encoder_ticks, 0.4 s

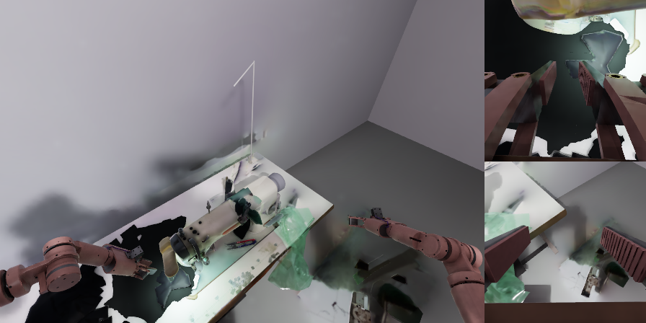R joints -102 85 115 -96 32 45 -15, 571 -441 155, 72 3 -69, 0 -100 -4, 81. L joints -79 -71 127 -109 -11 57 -6, 408 318 95, 28 -30 -91, -74 -67 0, 27. Torso joints 298. Base. Camera 55 -2 889, 75 0 -66, 1 -100 0
893,3013,3356,953,2408,2557,1872,81,1154,1242,3489,805,1925,2698,1978,27,298,0,0,2048

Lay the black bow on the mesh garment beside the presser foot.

893,3013,3356,953,2408,2557,1872,81,1196,1311,3463,652,1902,2776,1952,65,298,0,0,2049
